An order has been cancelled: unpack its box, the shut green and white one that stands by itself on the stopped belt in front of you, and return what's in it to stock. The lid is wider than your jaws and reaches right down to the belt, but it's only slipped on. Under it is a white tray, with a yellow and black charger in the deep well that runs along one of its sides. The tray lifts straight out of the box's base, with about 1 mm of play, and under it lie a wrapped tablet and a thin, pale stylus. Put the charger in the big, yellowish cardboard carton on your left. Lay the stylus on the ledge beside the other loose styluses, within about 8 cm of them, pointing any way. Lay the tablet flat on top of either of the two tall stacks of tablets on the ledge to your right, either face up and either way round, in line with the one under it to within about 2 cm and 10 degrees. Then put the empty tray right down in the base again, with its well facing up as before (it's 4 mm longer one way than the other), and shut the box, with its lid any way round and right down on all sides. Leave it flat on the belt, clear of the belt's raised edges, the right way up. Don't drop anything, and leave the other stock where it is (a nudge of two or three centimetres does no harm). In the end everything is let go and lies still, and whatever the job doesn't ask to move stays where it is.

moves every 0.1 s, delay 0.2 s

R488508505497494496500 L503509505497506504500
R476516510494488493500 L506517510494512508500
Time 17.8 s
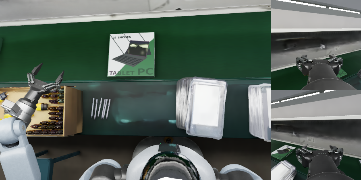C575 R625699322466527590594502535103e633709172 L395696327535525590593502463104e384710176

R481512508496491495500e514473509 L502513509496508506500
R483513508496492495500e513472509 L499513508496507506500e488472513
R478519510493489492500 L504519510494511508500e485467521
R482513508495491494500 L503515509495508506500
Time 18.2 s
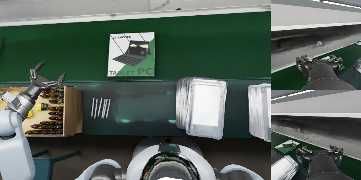C575 R617702324458533584589498545103e636703175 L397700329542532585588506453104e380705181

R484512508496492495500 L500515508495508506500
R478516510494489493500 L502518510494511508500
R481512508495491495500e511480521 L503512510496508505500
R483512508495491495500e510481522 L500513509496508506500
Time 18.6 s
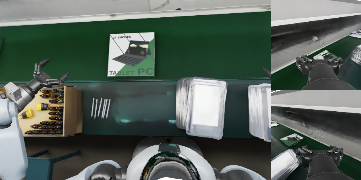C575 R609709328450545574581493559103e642695183 L399707333551544574579511439104e375695190

R479518510494489492500 L503518510494511509500
R481512509496491494500 L504511509496508506500
R483512508496492495500 L501512509496508505500
R479516510494489493500 L502519510494511508500
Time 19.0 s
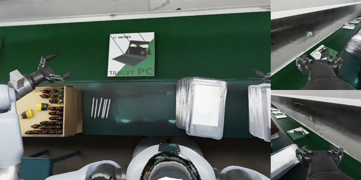C575 R599715331445555563570490570103e646688195 L401713337556554563568513428104e371690202

R481512508495491495500 L504513510496508506500
R483512509496492495500 L501513508496508505500
R479517510494489492500 L501519509494511508500
R481512507495491495500 L504514509495508506500
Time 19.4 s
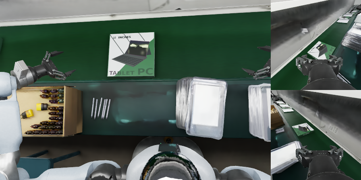C575 R592719333442562553561490579103e648685205 L403718340558562553558514420104e370687212

R483512508495492495500 L502514509495508506500
R479518511494489493500 L501519510494511508500
R480513508496491495500 L505513509496508506500
R484513508495492495500 L501514508496508506500
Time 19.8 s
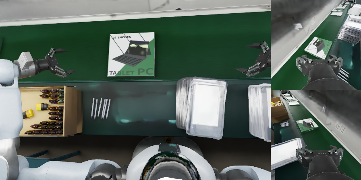C575 R583725337442572539547490588103e648681220 L404725343558572538543512411104e370683225

R479517510494489492500 L501519509494511508500
R481512509496491494500 L505514509495508506500
R486511508496492495500 L501512508496507505500
R486513508495492495500 L499515507495508506500
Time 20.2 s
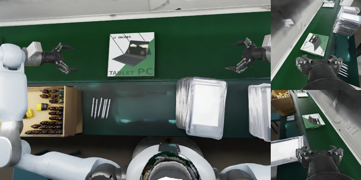C575 R574731340444579526532492594103e646677236 L406731347555580524529509405104e372679239

R480512508495491495500 L504515509495509506500
R492508506497496497500 L499508505498504504500
R493506505498496497500 L497505504498503504500
R493507504498496497500 L500506504498504503500
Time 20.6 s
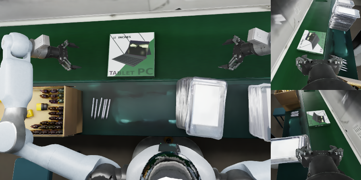C575 R568735342448584515522496598103e642674248 L407736350552585513517505402104e376676250

R490507504498495497500e491487517 L502506505498504503500
R494506504498496498500e492486513 L500504503498503503500
R496503505499497498500 L500504502498503502500
R496503504499498498500 L501503503499503502500
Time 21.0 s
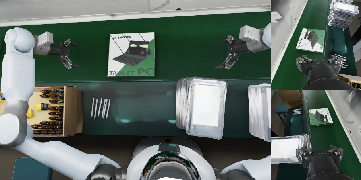C575 R565738343450586510516498599103e639672253 L408739351549587509513503401104e379672255

R496504502498498498500 L499504503499502502500
R495504502498497498500 L500503503498503502500
R497503503 L500502502499502502500e508489509
R499502502e497492503 L498500501
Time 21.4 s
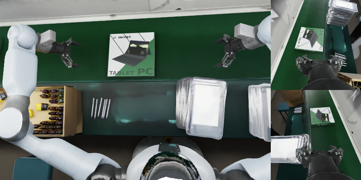C575 R563739344452588506512499599103e637669258 L408740352547588505509501400104e381668259

Re498492500
hold
hold
hold
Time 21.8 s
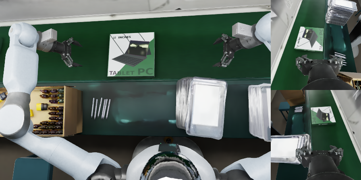C575 R562740345453588505510500599103e635667260 L408741352545589503507500400104e383666261

hold
hold
R493511508501502499460 L504511505500501499479
R486522516502504499460 L507522511501501499479
R484525514501503499460 L509525511502501499484
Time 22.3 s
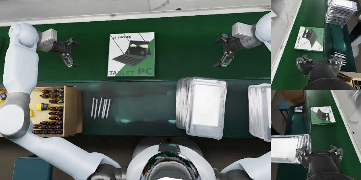C575 R562740345453588505510500599103e635667260 L408741352545589503507500400104e383666261

R485525514501504499460 L509523512502502498495
R485525517501505498460 L510524512502502498500e510503515
R486524514501504498460e489500517 L509524512502501499500e510501514
R485524516501503499466e488499517 L506524510502501499500
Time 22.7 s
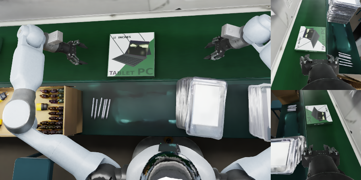C575 R555750353455589511517496599042e631669266 L411751357547588505504503400083e385669265

R486525518502504498479 L508525512502502499500
R486525516501504498493 L508524511501502499500
R486525514501504499500 L510522513502501498500
R485525518502505499500 L508524514502501498500
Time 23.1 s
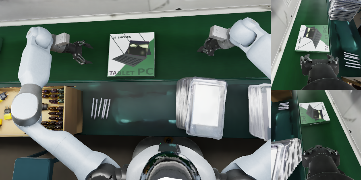C575 R549759360458589516522493597000e626671273 L414761362549587506502506400083e389671271

R486525515501504499500e484503517 L508524511502501499500
R485525516501504499500e482501519 L509523513502501499500
R488524518502504498500 L508523513502502498500e515513516
R488523515501504498500 L508523512502502498500
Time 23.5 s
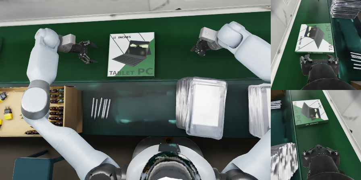C575 R542769366460589520528491596000e620674279 L418770367550586508501509400083e393677276

R494515508 L501515507
R494511508501502499500 L501511506
R495511509e488496509 L505510507502500499500
R492512506500502500500e487495510 L507511506
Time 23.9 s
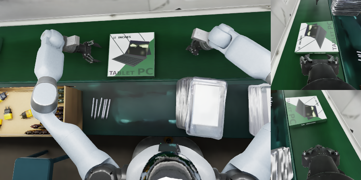C575 R538776371462590523531489594000e615676284 L420777370552585509499511401083e397681281

R497508507 L504509505
R498506506501501499500 L504506505
R497507504 L503505504501501499500
R497507503500501500500 L503505503
